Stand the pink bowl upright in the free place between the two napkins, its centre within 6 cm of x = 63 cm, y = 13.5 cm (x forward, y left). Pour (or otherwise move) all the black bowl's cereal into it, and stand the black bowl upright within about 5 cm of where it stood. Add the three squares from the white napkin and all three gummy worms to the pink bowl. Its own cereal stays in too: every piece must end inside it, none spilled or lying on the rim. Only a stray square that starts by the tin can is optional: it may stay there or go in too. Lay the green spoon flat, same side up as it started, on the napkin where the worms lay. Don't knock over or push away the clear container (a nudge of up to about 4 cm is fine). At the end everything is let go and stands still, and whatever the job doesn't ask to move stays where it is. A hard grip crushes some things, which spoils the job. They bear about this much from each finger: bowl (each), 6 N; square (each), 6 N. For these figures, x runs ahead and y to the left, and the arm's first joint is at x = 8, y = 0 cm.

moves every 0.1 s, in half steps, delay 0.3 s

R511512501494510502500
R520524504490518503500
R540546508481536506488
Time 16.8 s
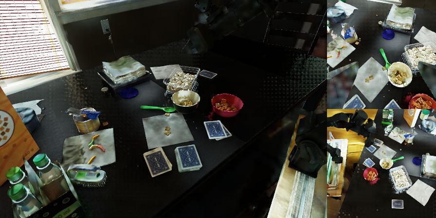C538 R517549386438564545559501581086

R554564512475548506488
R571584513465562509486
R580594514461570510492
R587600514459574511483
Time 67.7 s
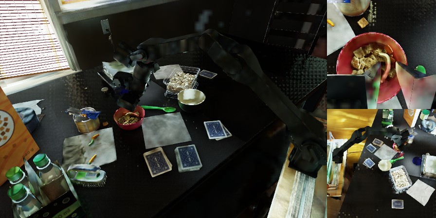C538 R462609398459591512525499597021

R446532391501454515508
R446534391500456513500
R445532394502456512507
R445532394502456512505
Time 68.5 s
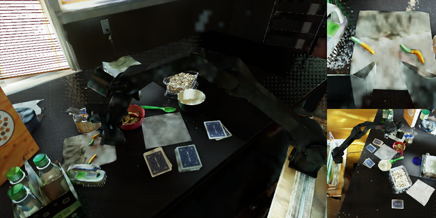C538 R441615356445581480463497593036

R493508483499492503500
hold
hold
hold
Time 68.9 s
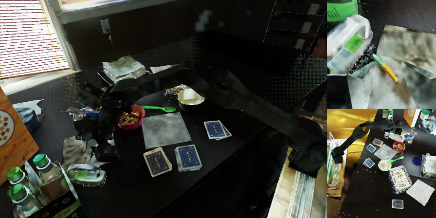C538 R435619345445578471448495585039

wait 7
R500510500502502499500
R499518503
R501524502
R500520500
R500514500502500499467
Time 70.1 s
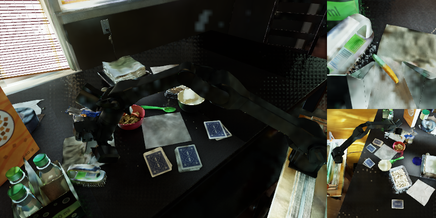C538 R435620345445578471448495585039

R500504500502500499467
R500500500500500500480
hold
hold
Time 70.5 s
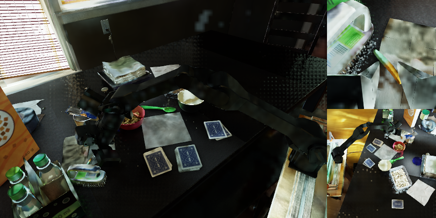C538 R435623345445578471448494585017

hold
R500484500
R500470500
R500462500
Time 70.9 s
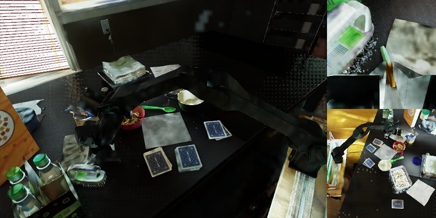C538 R435623345445578471448494585008

R500464500
R502482499
R500492500
hold
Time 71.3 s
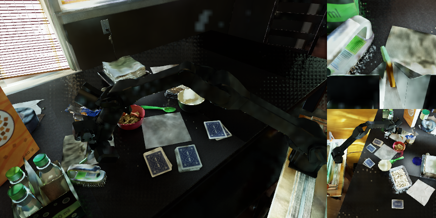C538 R435618345445578471448494585008

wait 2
R507498517499506498500
R516494537499514496500
R532486574500526494500
R543482595499536492500
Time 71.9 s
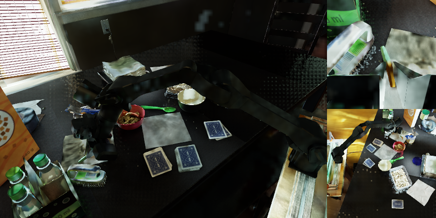C538 R435616345445579472448494585008

R552478614499542490500
R556480621498546488500
R556476621496546489500
R557476618496546489500
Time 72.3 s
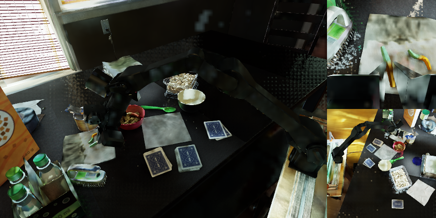C538 R442613360444581482465497594008

R551490605499542490500
R547500598499540490500
R528516560498528494500
R512528530499518496500
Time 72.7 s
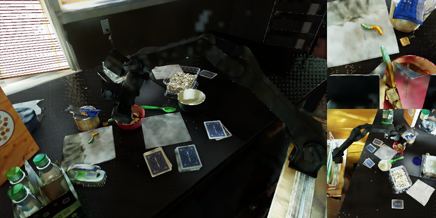C538 R451609381448585497492499600008

R502524506499506498500
R500506500
hold
hold
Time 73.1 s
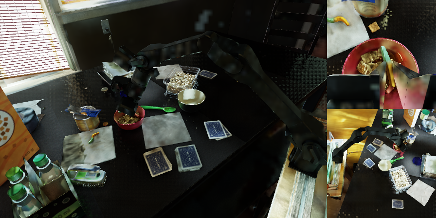C538 R458612395453588508514499599008

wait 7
R500498500500500500515
R500500500500502500515
R494492496501508504512
R489484491500514506500
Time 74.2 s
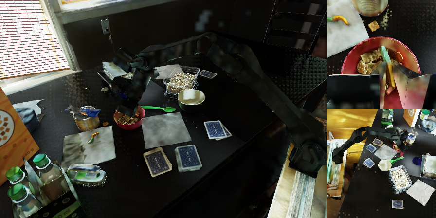C538 R458612395453588508514499599009

R465484469501528515510
R443486455500538521510
R423490439501546523518
R415492433500552525511
